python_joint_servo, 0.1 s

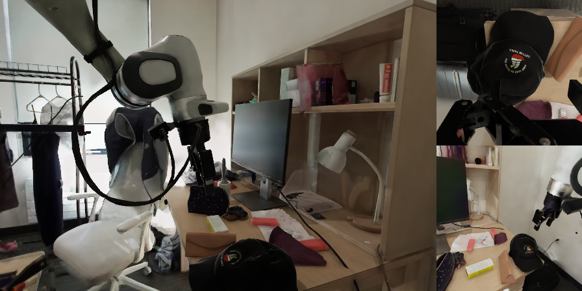R joints -3 -9 -2 -143 -6 146 15, 500 -47 263, 17 -7 -98, 24 97 -3, 77. Camera 243 -501 432, 54 83 -12, 84 -54 1
arm.servo_j([-0.050, -0.158, -0.028, -2.500, -0.112, 2.540, 0.263])
arm.gripper.move(0.077)

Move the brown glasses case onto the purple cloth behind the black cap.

arm.servo_j([-0.046, -0.068, 0.026, -2.481, -0.184, 2.616, 0.468])
arm.gripper.move(0.078)
